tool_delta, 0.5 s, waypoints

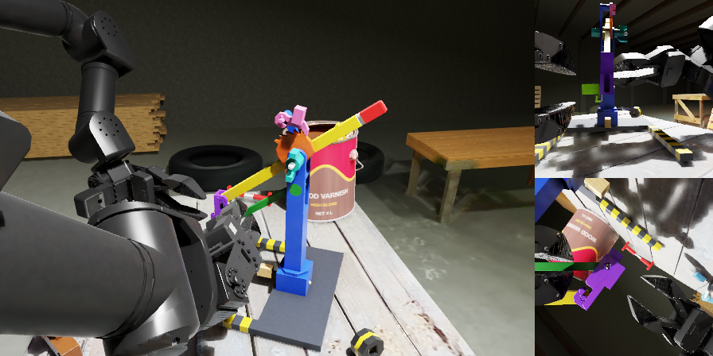R -34 326 574, 13 14 98, -56 -81 19, 11. L -123 359 659, 85 1 -53, 0 100 2, 35. Camera 467, 0 41 91, 100 0 0

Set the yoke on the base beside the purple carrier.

R501500500500499500512 L500500500500500500501
